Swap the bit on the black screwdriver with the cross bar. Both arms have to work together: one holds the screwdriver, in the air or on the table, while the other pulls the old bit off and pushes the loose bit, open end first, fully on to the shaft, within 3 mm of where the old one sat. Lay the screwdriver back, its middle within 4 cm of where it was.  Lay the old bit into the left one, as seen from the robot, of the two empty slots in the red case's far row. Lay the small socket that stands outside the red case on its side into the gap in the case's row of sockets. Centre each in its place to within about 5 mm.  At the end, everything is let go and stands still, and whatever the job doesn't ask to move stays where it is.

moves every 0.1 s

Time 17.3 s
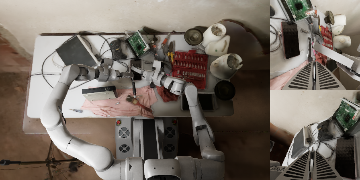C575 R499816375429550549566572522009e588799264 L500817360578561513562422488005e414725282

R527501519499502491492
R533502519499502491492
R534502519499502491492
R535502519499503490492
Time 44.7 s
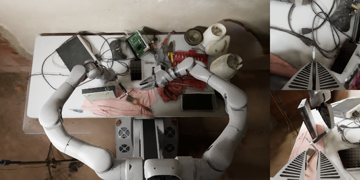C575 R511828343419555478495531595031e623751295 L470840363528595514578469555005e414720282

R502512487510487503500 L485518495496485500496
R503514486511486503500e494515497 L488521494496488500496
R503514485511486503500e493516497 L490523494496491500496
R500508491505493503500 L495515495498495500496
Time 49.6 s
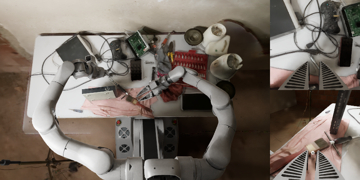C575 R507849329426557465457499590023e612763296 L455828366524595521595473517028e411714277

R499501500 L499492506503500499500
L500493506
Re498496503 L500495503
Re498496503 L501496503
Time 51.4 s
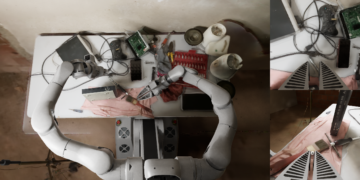C575 R507845329427558464456499590009e614759297 L455826367524594523595472516028e410713276

R518459514508494496492
R529459521513491493492
R532464525515490491492
R533469524515490491492
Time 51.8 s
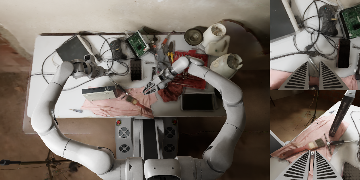C575 R519831336438571467444490582009e619744300 L455826367524594523595472516028e410713276

R532478522515490491492
R531484520515491491492
R518490512509494495492
R518492513509494494492
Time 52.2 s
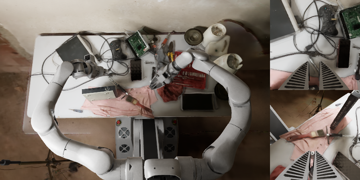C575 R529827343449582473434483573009e622734301 L455826367524594523595472516028e410713276

R528496516513492491492
R530494519515490491492
R531494519514490491492
R530494519514490491492
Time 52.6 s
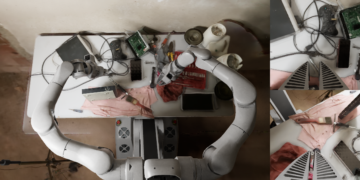C575 R543826350465592485423480560009e624727300 L455826367524594523595472516028e410713276

R530495519514491490492
R517496511508494494492
R518496513508494495492
R528499518512491492492
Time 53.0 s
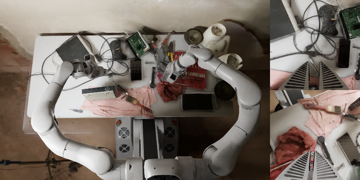C575 R553826357476597496415481548009e626722299 L455826367524594523595472516028e410713276

R518498511508494494492
R517498511508494494492
R527500517511492491492
R518499512508495495492
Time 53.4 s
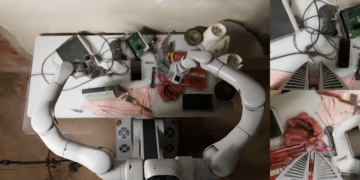C575 R562826362486599507409484538009e629719297 L455826367524594523595472516028e410713276

R518501512508494495492
R527505517511492491492
R519503512507494494492
R516508511506494495492
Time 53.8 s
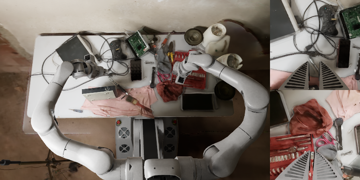C575 R570827368493598518404489527009e631718295 L455826367524594523595472516028e410713276

R523516514509493493492
R521517511508494493492
R515517508505495495492
R512517506504496496492
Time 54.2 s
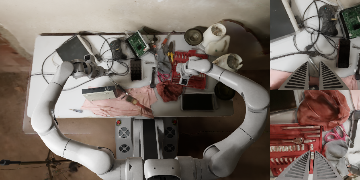C575 R578833373500596528402495518009e633720293 L455826367524594523595472516028e410713276

R510515504503497497492
R508512503502497498492
R507510502502498498492
R506509502502498498492
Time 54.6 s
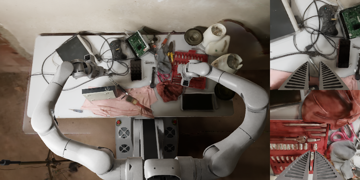C575 R582837375502595532401497515009e633721293 L455826367524594523595472516028e410713276

R504508501
R504507501501499499492e502508499
R504506501501499498492
R503506501501499499492
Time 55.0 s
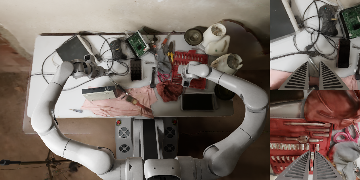C575 R583840376503594533401499513009e634723293 L455826367524594523595472516028e410713276

R502505502501498499492
R502504501
R502503499
R501502499
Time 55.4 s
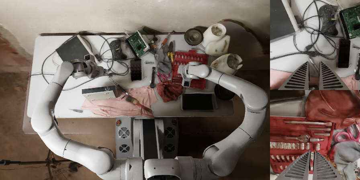C575 R584840376503594534401499512009e634724292 L455826367524594523595472516028e410713276

R500502499
R500502499
R500502499
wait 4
R500508499
R500515499
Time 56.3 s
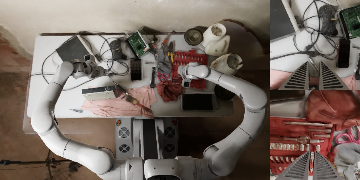C575 R584843376503594534401499511009e634725293 L455826367524594523595472516028e410713276

R501516499
R501509500
R501507500
R501508501
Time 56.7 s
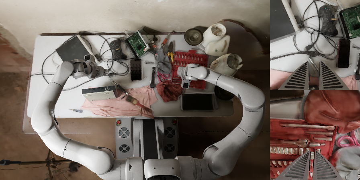C575 R584847376503594534401499511009e633727293 L455826367524594523595472516028e410713276

R501508500
R501507500
R501506501
R501504502
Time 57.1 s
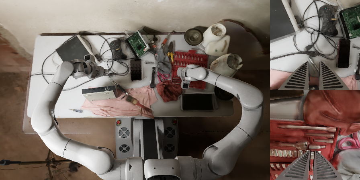C575 R584849376503594534401499512009e633728294 L455826367524594523595472516028e410713276

R501503503
R501501504
R501500504
R500500503
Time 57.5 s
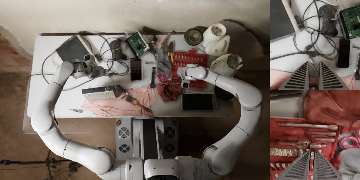C575 R585850377504594534401500512009e632728294 L455826367524594523595472516028e410713276

hold
R498500500501501500514
R498499500501501500509
R500499500500500500507
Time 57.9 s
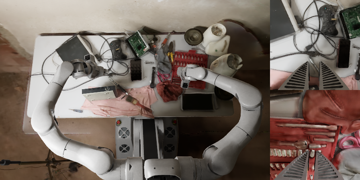C575 R584850377504594534401500512017e632728294 L455826367524594523595472516028e410713276

hold
hold
hold
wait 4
R499490499
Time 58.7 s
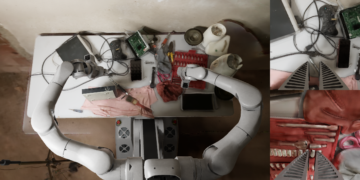C575 R585849377504594534401500512017e632728294 L455826367524594523595472516028e410713276

R499482498
R498471489500501501506
R497463480500501500506
R496459476500500500513
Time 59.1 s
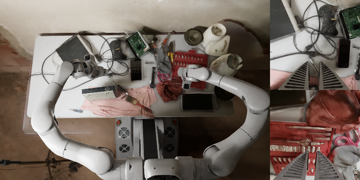C575 R583838371505594534401501512023e636723290 L455826367524594523595472516028e410713276

R496458474500500501510
R498458472500501501514e519490477
R498459471500501501511e517492477
R498476482500500501506
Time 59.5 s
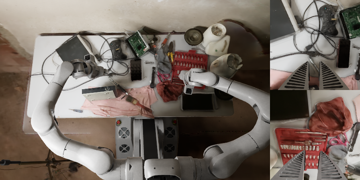C575 R582822361504594534401500512038e643718282 L455826367524594523595472516028e410713276

R499492495
hold
hold
hold
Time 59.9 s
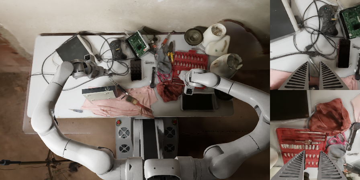C575 R582821360504594535401499512038e643717281 L455826367524594523595472516028e410713276

hold
hold
hold
hold
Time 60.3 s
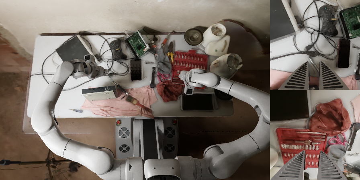C575 R582821360504594535401500512038e643717281 L455826367524594523595472516028e410713276

hold
hold
hold
hold
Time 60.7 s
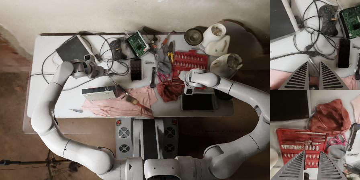C575 R582821360504594534401500512038e643717281 L455826367524594523595472516028e410713276

hold
hold
hold
hold
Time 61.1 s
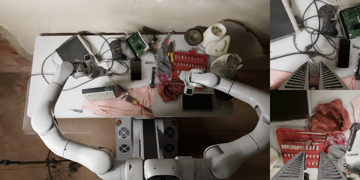C575 R582821360504594534401500512038e643717281 L455826367524594523595472516028e410713276

done
